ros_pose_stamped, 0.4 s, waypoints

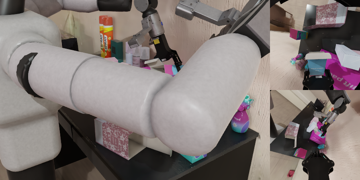R 444 -189 330, 21 79 -58, 79 21 57, 0. L 536 30 206, 22 -32 -92, -31 87 -38, 58. Camera -118 -704 559, 51 76 -41, 83 -56 0
right_pose: {position: {x: 0.4438, y: -0.1894, z: 0.3299}, orientation: {x: -0.446, y: -0.768, z: -0.443, w: 0.120}}
right_gripper: {position: 0.0000}
left_pose: {position: {x: 0.5355, y: 0.0297, z: 0.2056}, orientation: {x: -0.178, y: 0.963, z: -0.183, w: 0.081}}
left_gripper: {position: 0.0584}

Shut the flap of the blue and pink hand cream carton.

right_pose: {position: {x: 0.4446, y: -0.1903, z: 0.3316}, orientation: {x: -0.447, y: -0.769, z: -0.443, w: 0.117}}
left_pose: {position: {x: 0.4971, y: -0.0268, z: 0.2010}, orientation: {x: -0.340, y: 0.891, z: -0.302, w: 0.001}}
left_gripper: {position: 0.0478}
